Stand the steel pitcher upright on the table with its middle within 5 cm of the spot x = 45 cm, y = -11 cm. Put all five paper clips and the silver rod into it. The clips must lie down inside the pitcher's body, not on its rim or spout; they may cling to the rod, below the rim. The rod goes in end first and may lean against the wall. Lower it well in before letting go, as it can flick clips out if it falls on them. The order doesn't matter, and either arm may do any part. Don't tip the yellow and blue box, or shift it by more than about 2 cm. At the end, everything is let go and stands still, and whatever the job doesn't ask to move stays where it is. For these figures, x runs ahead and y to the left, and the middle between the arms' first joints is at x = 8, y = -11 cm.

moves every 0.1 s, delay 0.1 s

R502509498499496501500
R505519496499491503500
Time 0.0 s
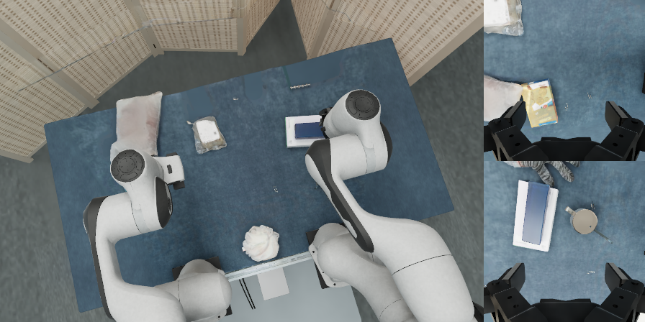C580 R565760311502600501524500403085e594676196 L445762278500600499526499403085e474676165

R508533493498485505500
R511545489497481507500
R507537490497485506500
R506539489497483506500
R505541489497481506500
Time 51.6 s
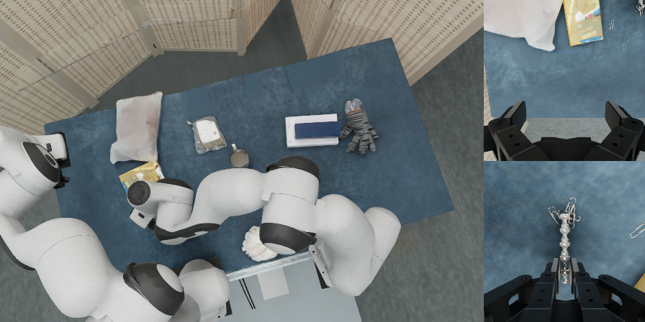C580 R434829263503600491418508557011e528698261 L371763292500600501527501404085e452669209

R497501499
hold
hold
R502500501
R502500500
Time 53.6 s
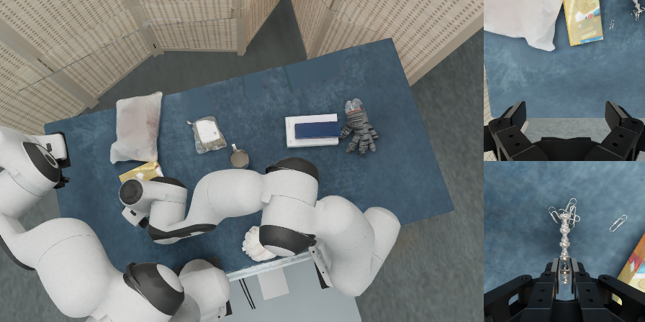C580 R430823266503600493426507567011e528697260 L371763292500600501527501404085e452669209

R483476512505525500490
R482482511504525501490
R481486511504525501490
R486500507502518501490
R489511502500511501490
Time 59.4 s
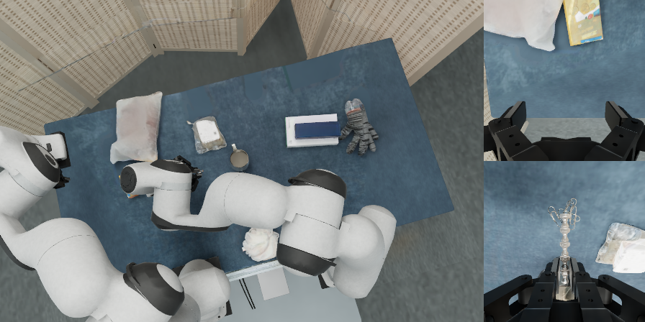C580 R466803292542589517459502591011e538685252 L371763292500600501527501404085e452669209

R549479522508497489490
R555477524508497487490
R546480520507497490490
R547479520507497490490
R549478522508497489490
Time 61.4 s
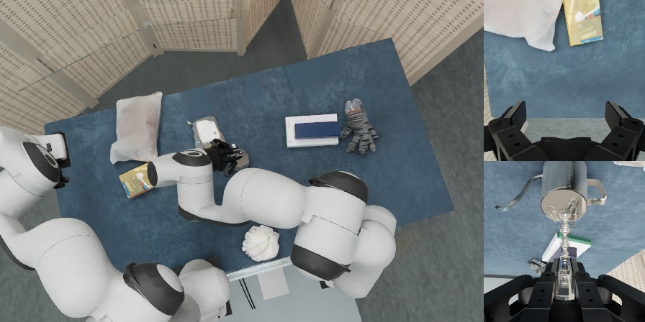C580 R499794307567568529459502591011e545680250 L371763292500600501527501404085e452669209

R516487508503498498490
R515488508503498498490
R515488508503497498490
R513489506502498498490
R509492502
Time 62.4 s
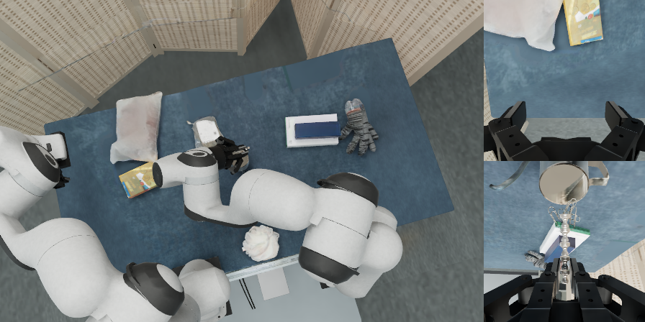C580 R504790309568566532457500590011e549678249 L371763292500600501527501404085e452669209

R498502502
R498502502
R498502502
R498502501
R498502501
R498502501
R498506500
R498510500
R497517499
R497523499
R497528499
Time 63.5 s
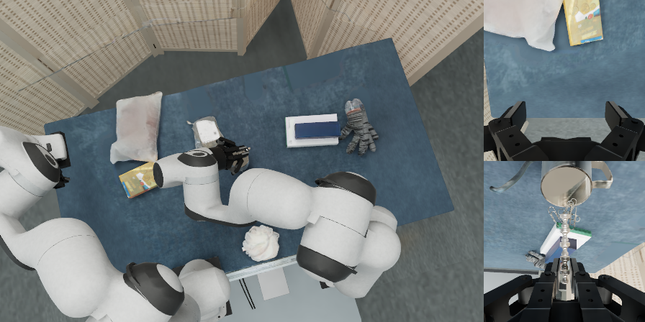C580 R504793309568566532457502590011e548679250 L371763292500600501527501404085e452669209

R497532500
R497534500503501502490
R496534500503502502490
R497525500503502502490
R495522499503502502490
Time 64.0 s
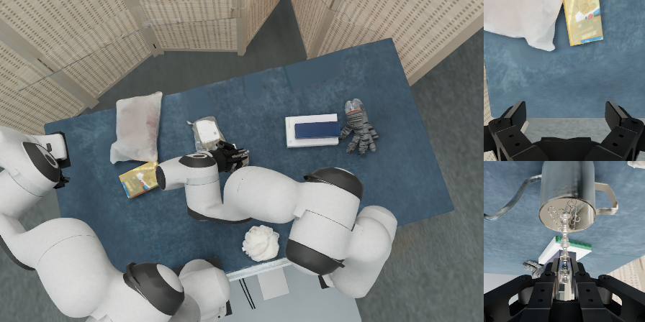C580 R504804308568566532456503590011e543682253 L371763292500600501527501404085e452669209

R493518499503502502490
R491517499503502502490
R492513499503502502490
R492512499503501502490
R493511499503501502490
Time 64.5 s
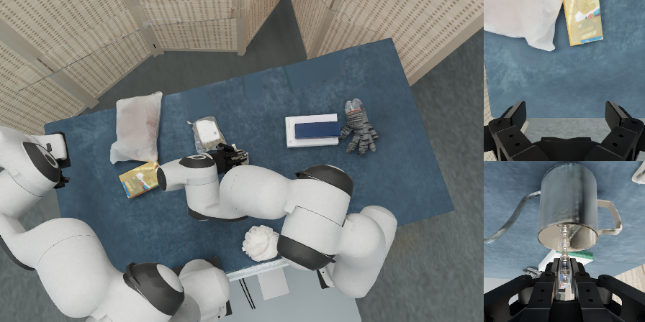C580 R503810308569566532456503590011e539685255 L371763292500600501527501404085e452669209

R493511499503501502490
R494510499503502502490
R494511499503502502490
R495511499503502502490
R495510499503502502490
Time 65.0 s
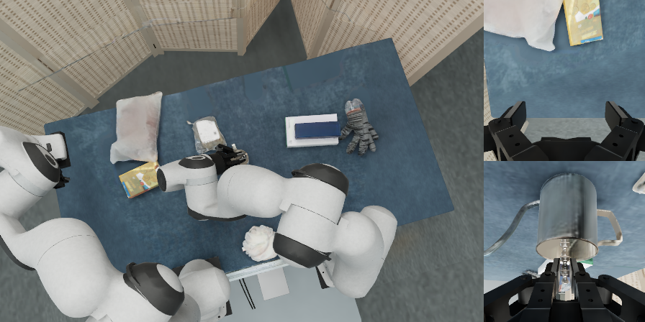C580 R502813308569566532456503590011e537687255 L371763292500600501527501404085e452669209

R496507500503501502490
R495504500503501502490
R496502500503501503490
R495501500503502503490
R496501500503502502490
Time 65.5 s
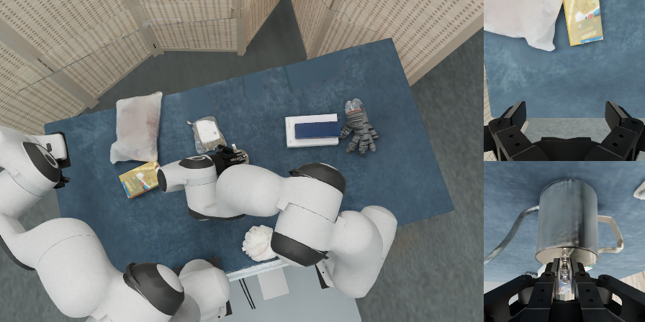C580 R502815308569566532456503590011e536688256 L371763292500600501527501404085e452669209

R497501500503501502490
R498501499
hold
hold
hold
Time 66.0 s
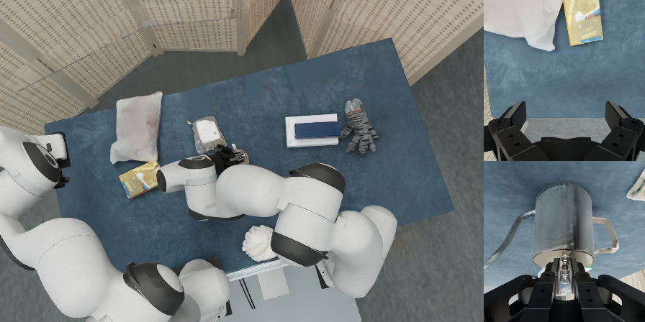C580 R501815308567566532457500590011e536688256 L371763292500600501527501404085e452669209

hold
R502500500
R502500501
R502500501
R502500501
hold
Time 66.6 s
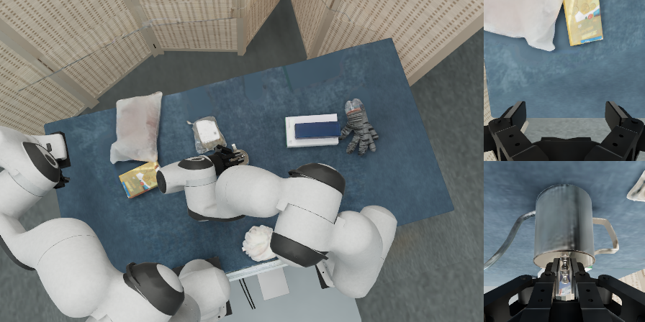C580 R501815308567566533457499590011e536688256 L371763292500600501527501404085e452669209

hold
hold
hold
R500499500499500500515
R500499500499500500515
R500499500499500500515
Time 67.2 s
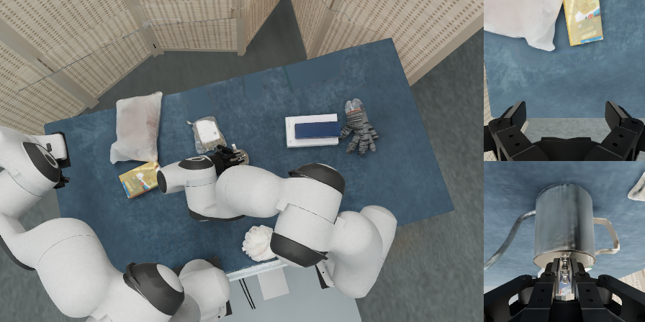C580 R501815308568566533457499590011e536688256 L371763292500600501527501404085e452669209

R500499500499500500507
hold
hold
hold
hold
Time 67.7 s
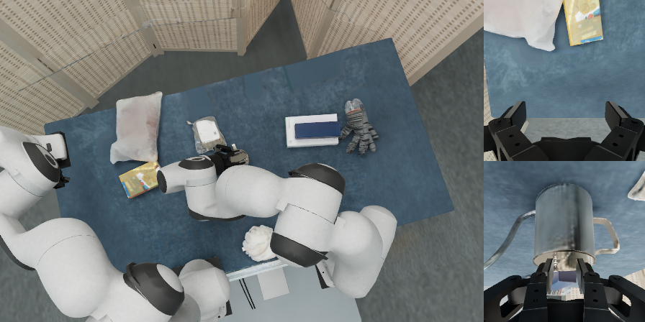C580 R501815308568566533457499590026e536688256 L371763292500600501527501404085e452669209

hold
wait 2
R500491499
R500483499
R500471499
R502460499499501501500
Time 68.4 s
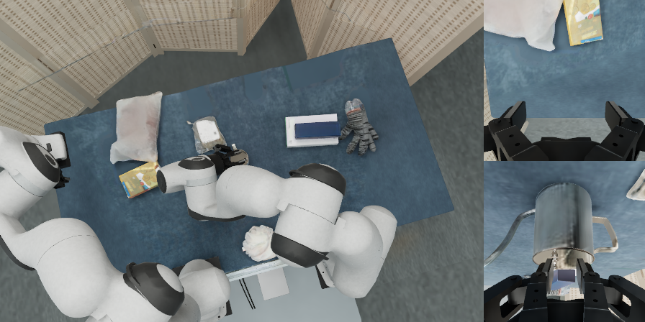C580 R501814308567566533456500590026e538687255 L371763292500600501527501404085e452669209

R506455499496501508500
R510455499492502515500
R516462499489502520500
R522468499488502523500
R524473498488502524500
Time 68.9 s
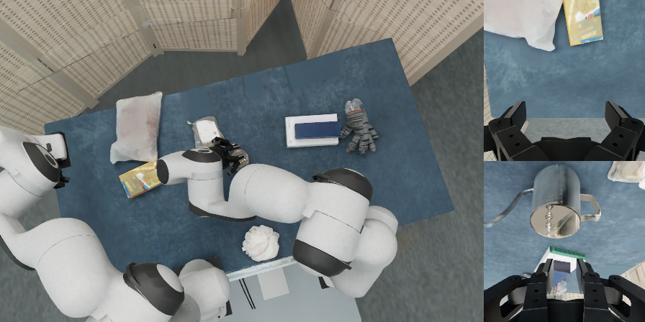C580 R500800311558576529456500590026e549679251 L371763292500600501527501404085e452669209

R524477496488502524500
R521479495488501524500
R519480495488501524500
R518480496488501524500
R518479497489502524500
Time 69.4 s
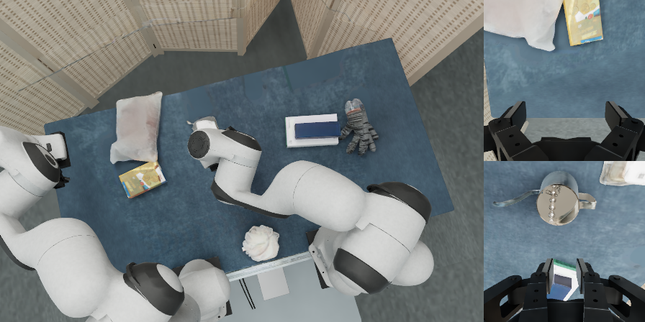C580 R505792313535592517456500590026e567670245 L371763292500600501527501404085e452669209

R514485495492502517500
R510491494496501510500
R505498491498501505500
R500502490498501503500
R499504491498501502500
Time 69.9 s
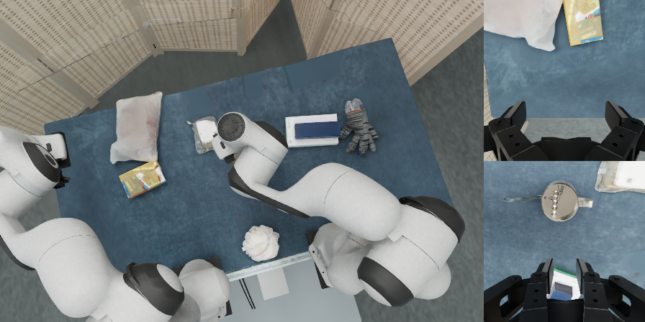C580 R510786314516598509456499590026e579668239 L371763292500600501527501404085e452669209

R499503492
R500501494
R500500496
R501499498
R501498500
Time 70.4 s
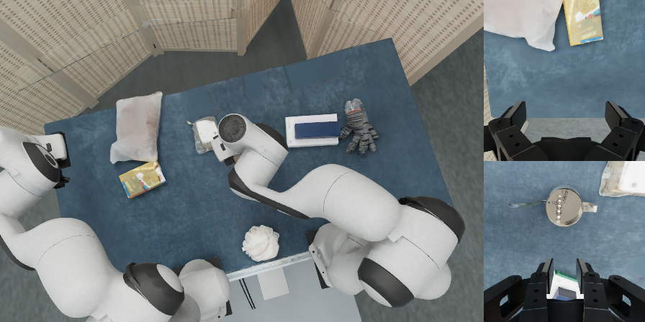C580 R509787312515599507457500590026e579668239 L371763292500600501527501404085e452669209

R502498501
R502499501
hold
hold
hold
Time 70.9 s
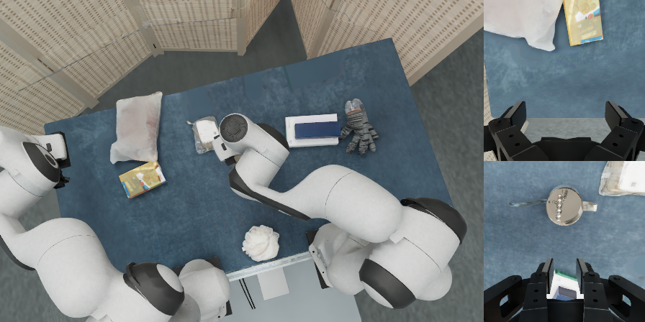C580 R510787312515599507457500590026e580668238 L371763292500600501527501404085e452669209

hold
hold
hold
hold
hold
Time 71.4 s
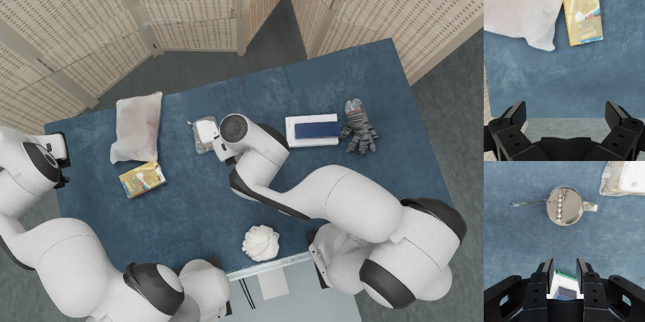C580 R510787312515599507457500590026e580668238 L371763292500600501527501404085e452669209

hold
hold
hold
hold
hold
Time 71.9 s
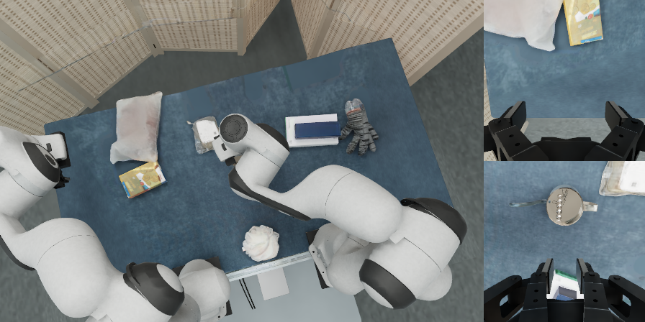C580 R510787312515599507457500590026e580668238 L371763292500600501527501404085e452669209

hold
hold
hold
hold
hold
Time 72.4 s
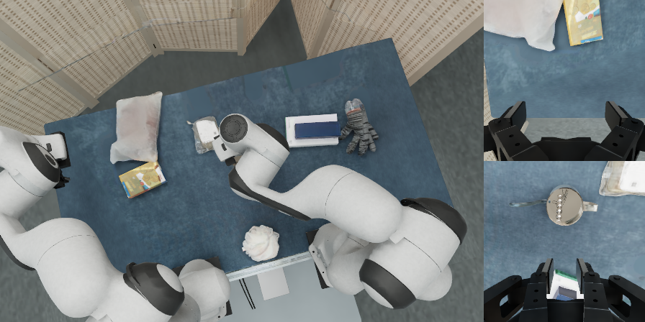C580 R510787312515599507457500590026e580668238 L371763292500600501527501404085e452669209

done
